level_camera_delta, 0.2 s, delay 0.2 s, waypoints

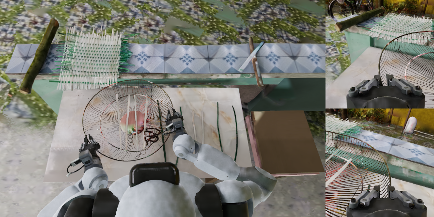R 49 1034 490, -15 50 85, 96 -14 25, 16. L -371 1012 330, -37 49 79, 91 -1 42, 14. Camera 1223, 1 90 43, 100 -1 0

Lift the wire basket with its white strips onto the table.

R405544488499497503484 L431546474499502500486
